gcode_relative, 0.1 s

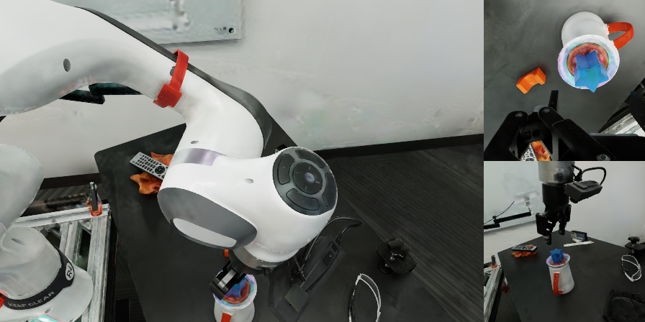R 389 -99 209, -15 22 -96, -79 -61 -2, 73. Camera 342 -359 784, 14 66 -74, 98 -20 0

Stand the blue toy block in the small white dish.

G91 G1 X-0.3 Y0.2 Z-0.7 A0.0 B-0.1 C0.0 S73.2
